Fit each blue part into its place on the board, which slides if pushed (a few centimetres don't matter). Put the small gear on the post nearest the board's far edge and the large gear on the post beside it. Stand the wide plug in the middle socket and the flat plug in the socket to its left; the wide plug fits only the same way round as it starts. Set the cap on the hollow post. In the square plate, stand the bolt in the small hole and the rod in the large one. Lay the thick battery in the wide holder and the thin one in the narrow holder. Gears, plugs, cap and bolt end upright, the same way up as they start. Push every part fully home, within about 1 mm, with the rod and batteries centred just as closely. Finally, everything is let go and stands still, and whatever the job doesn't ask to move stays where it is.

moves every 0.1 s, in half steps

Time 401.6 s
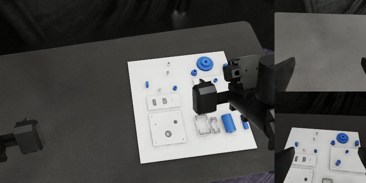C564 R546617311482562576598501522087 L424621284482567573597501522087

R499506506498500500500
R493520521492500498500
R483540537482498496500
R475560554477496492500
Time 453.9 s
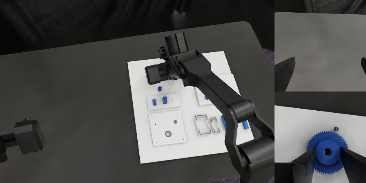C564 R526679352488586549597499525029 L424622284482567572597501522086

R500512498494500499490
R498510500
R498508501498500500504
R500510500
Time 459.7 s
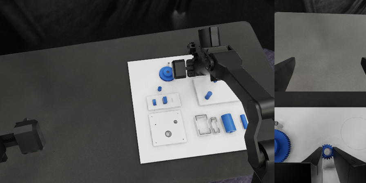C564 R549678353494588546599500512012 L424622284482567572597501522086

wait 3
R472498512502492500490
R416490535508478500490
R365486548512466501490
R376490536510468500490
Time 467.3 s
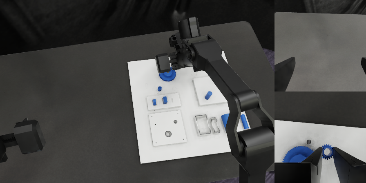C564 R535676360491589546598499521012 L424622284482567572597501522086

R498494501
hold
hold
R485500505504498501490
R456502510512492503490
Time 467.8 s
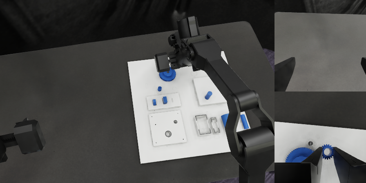C564 R533676361490588547598499522012 L424622284482567572597501522086

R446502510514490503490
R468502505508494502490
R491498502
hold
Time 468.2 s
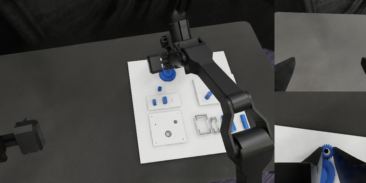C564 R527676362487585551597499525012 L424622284482567572597501522086

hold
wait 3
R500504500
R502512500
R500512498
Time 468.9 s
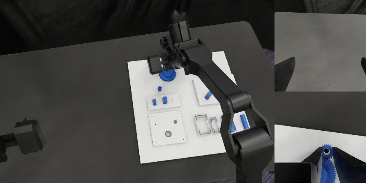C564 R527677361487585551597499525012 L424622284482567572597501522086

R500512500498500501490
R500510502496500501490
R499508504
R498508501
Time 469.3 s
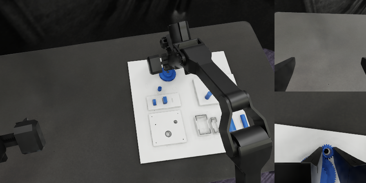C564 R527679362487586550597500525012 L424622284482567572597501522086

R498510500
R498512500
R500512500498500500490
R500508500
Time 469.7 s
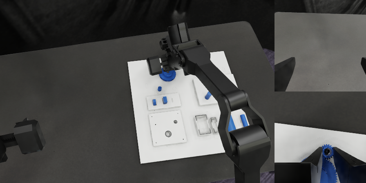C564 R527681362487586549597500525012 L424622284482567572597501522086

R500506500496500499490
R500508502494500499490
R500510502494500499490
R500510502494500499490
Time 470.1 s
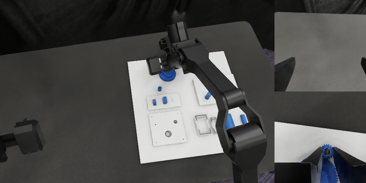C564 R527682362488588546597499525012 L424622284482567572597501522086

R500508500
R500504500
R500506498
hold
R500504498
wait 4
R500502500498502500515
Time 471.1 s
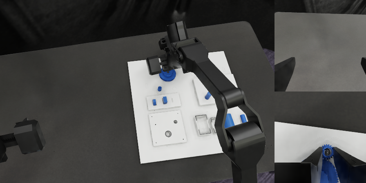C564 R527682362489588546597500525012 L424622284482567572597501522086

R500500500498500500515
R500500500500500500514
hold
R500482502
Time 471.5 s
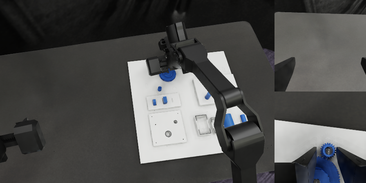C564 R527683362489589545597500525026 L424622284482567572597501522086

R500472502
R500472502
R502484500
R500494500
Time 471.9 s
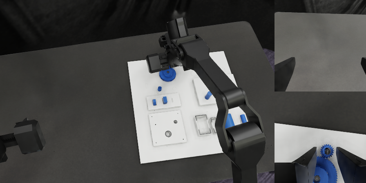C564 R527679362489589545597500525026 L424622284482567572597501522086

hold
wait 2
R528498494496504499500
R595498473486516497500
R668496443479528495500
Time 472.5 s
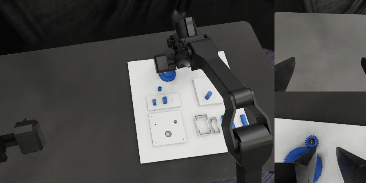C564 R539679358493591540598500518026 L424622284482567572597501522086

R699492416474536496500
R677496404474534498500
R612496426482522500500
R545498466494508501500
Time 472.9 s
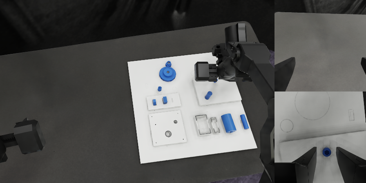C564 R569677343501596527600500498026 L424622284482567572597501522086

R508498492
hold
hold
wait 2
R498508501
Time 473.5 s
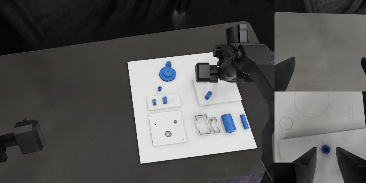C564 R568677342500596527600500499026 L424622284482567572597501522086

R497514503500502498500
R496512501
R498512500
R502514500
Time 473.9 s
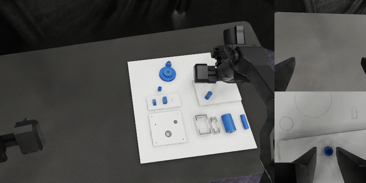C564 R568679343501596528600499499026 L424622284482567572597501522086

R500514500
R500510500
R500508498
R500506498498500500479
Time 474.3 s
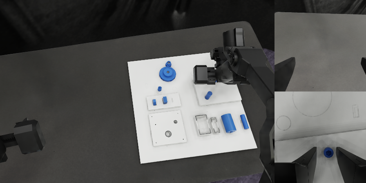C564 R568681343501596528600499499020 L424622284482567572597501522086

R502504500498500500479
R501500502500500500492
hold
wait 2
R500490500
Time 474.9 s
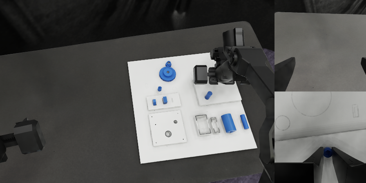C564 R568681343501596527600499499009 L424622284482567572597501522086

R500478500
R500472500
R500470500
R500482500
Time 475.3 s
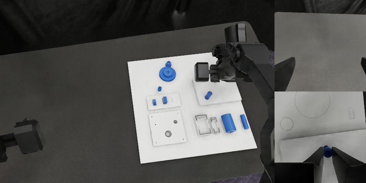C564 R568677343501596527600499499009 L424622284482567572597501522086

R500492500
hold
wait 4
R476502488498496500492
R418502454494484501492
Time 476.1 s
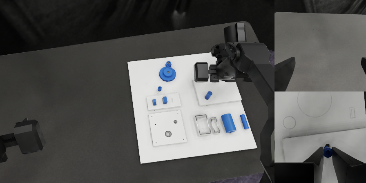C564 R565676341501597526600499501009 L424622284482567572597501522086

R360504405490470500491
R336508360486462499492
R351512339486460499492
R388512350488464497491
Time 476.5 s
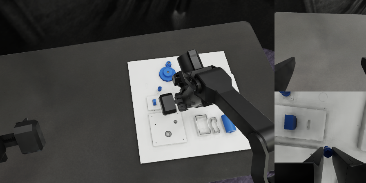C564 R535677314496598517596500527009 L424622284482567572597501522086

R436508398492478498492
R478504456496492499492
R498500491
hold
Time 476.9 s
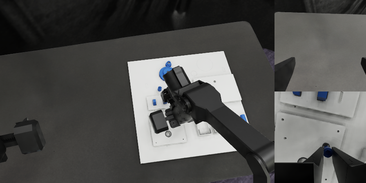C564 R530678305495599514595500533009 L424622284482567572597501522086

hold
hold
R500504500
R500508500
R500510498
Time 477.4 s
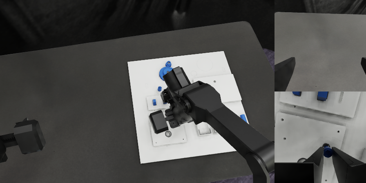C564 R530678305495599515595500533009 L424622284482567572597501522086

R500510500
R502510500502500500492
R499506504506498501492
R500508502510500502492
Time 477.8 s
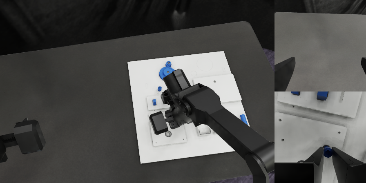C564 R530680305494598517594500533009 L424622284482567572597501522086

R500508498513500505492
R502506499509500504492
R502506499508500502492
R500508498508500502492
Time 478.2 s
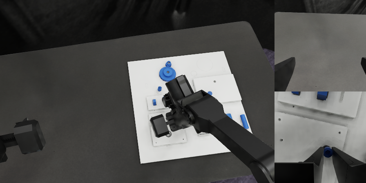C564 R530681305492597524594500533009 L424622284482567572597501522086

R500506498506500501492
hold
hold
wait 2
R500502500500500500515
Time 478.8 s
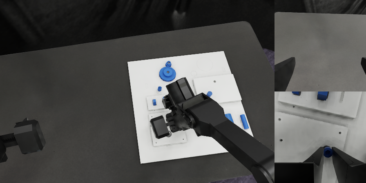C564 R530682305491596526594500533009 L424622284482567572597501522086

R500502500500500500515
R500502498500500500514
R500498500
R500484502
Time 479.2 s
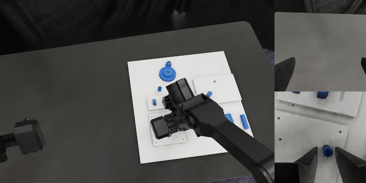C564 R530682305492596525594499533023 L424622284482567572597501522086

R500474502
R500474502
R505478503500500500506
R511476507500500500506
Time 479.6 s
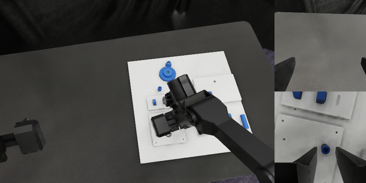C564 R531677305492596525594499533027 L424622284482567572597501522086

R512474509500500500505
R506484508
R501494502
hold
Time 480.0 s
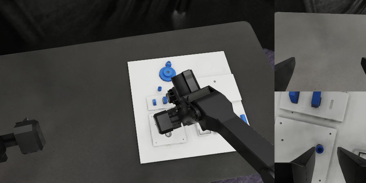C564 R532675306492596525594499533029 L424622284482567572597501522086

hold
R513496513502506500500
R548490548501516502500
R593484586501528502500
R624482600500534500500
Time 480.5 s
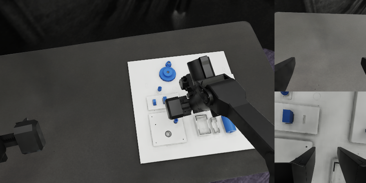C564 R544673318495596527598500520029 L424622284482567572597501522086

R630486586500532500500
R594492555500522500500
R540498522500510500500
R507498506
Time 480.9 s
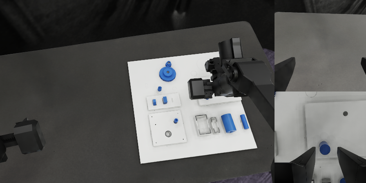C564 R560672327499596527600499507029 L424622284482567572597501522086

hold
hold
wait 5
R500512500
R498522501
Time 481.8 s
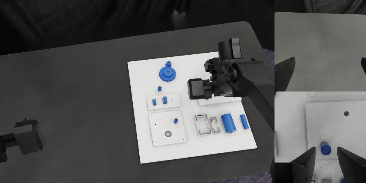C564 R559672327498596527600500507029 L424622284482567572597501522086

R498530500
R498530500
R498518500
R500512500
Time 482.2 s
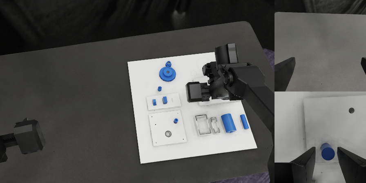C564 R559678327498596527600500507029 L424622284482567572597501522086

R500508500
R500506500500500500478
R500504498500500500478
R500500500500500500489
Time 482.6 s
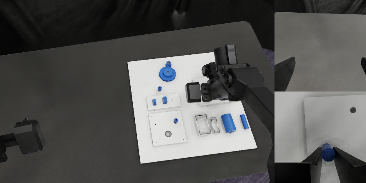C564 R559678327498596527600500507012 L424622284482567572597501522086

hold
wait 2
R500492500
R500482500
R498478500
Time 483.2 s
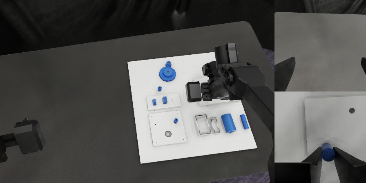C564 R559677327498596527600500507012 L424622284482567572597501522086

R500476500
R495474497
R492474492
R488474489
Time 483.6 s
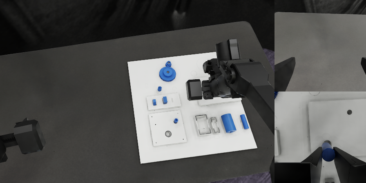C564 R558672326498596527600500507012 L424622284482567572597501522086

R488474489
R488474489
R492480492
R492482492
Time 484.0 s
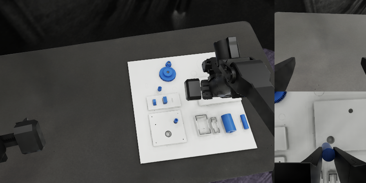C564 R556668324498596527600500507012 L424622284482567572597501522086

R490478491
R488474489
R488472489
R488474489
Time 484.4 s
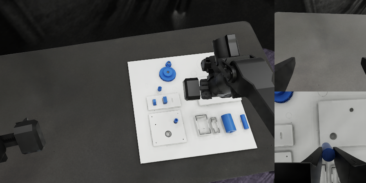C564 R554662322498596527600500507012 L424622284482567572597501522086

R491482494
R491482494
R490478489
R488472489
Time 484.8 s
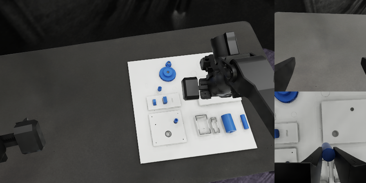C564 R552658321498596527600500507012 L424622284482567572597501522086

R486472489
R488474489500500500504
R492482492500500500490
R497492497
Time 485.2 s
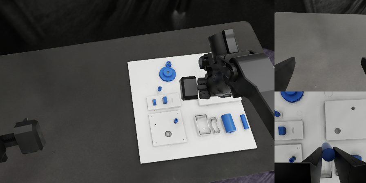C564 R550654319498596527600500507012 L424622284482567572597501522086

hold
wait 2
R500500500500500500504
R480512491500494500490
R431544463494478501500
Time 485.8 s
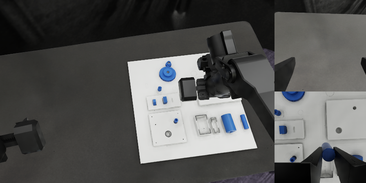C564 R547656317498596526599500510012 L424622284482567572597501522086

R383580423488462497504
R368598390484454496490
R390594383486456497500
R434564416490470498504
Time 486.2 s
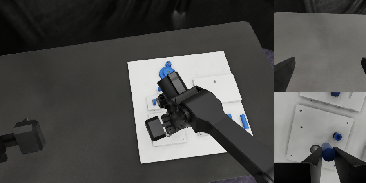C564 R524673298494599516592500538012 L424622284482567572597501522086

R474526463496488499500
R496504493
hold
R500500498500500500490
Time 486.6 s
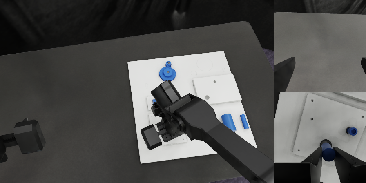C564 R523675295493599515591500541012 L424622284482567572597501522086

hold
R500504500
R500510498500500498504
R500510500
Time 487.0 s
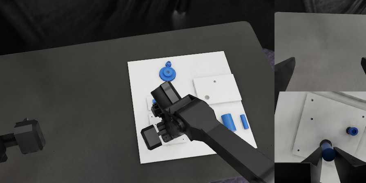C564 R523676295494599515591500541012 L424622284482567572597501522086

R500510498
R500506498
R500506500502500500490
R500506502504500501490
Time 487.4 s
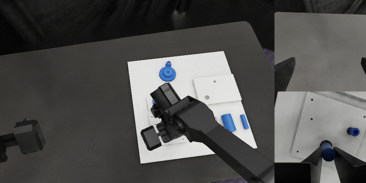C564 R523677295493598516591499541012 L424622284482567572597501522086

R500508500507500504504
R500508498511498505500
R501506496507500504500
R501506496505500503500
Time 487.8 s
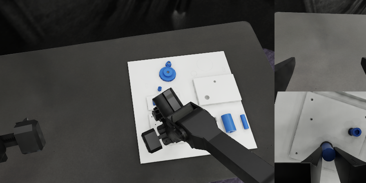C564 R523678295491597522591499541012 L424622284482567572597501522086

R500504498507500504490
R501506496
R502502499500500500504
hold
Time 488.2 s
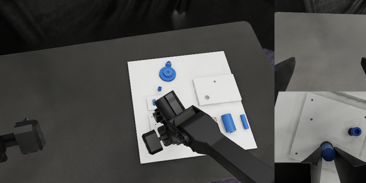C564 R523678294489596525591499541012 L424622284482567572597501522086

hold
hold
R500502500500500500490
R500502500500500500515
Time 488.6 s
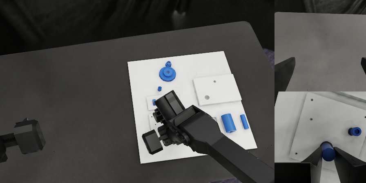C564 R523679294490596525591499541012 L424622284482567572597501522086

R500500500500500500515
R500500498500500500514
R500496500
R498484501
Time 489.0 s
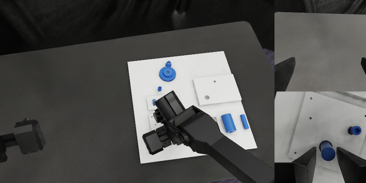C564 R523679294490597524591499541027 L424622284482567572597501522086

R498474501
R498478501
R500478502
R500472500
